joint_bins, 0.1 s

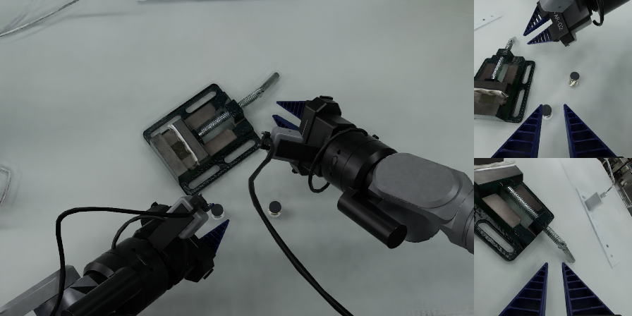R joints -58 -45 82 -77 18 11 -43, 528 -65 44, 62 57 -54, 76 -29 58, 22. L joints -17 50 -48 -116 24 28 75, 358 42 72, 53 -64 -56, -77 -64 0, 32. Camera 189 20 1012, 26 -1 -96, -5 -100 0

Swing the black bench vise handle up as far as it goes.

127 132 130 131 131 135 124 54 130 139 130 126 138 121 132 78
